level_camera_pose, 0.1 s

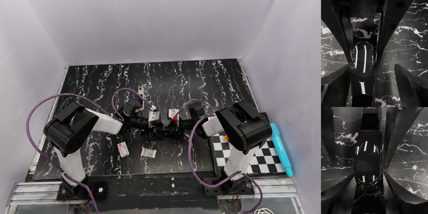R 14 815 385, -92 38 6, 7 2 100, 36. L -7 792 373, 93 35 -8, -7 -6 -100, 62. Camera 835, -2 84 55, 100 2 0
R503704346408538506507502600036 L498698343593535492493494400062

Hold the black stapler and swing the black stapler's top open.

R503704346408538505507502600000 L500695346595532494494498400054
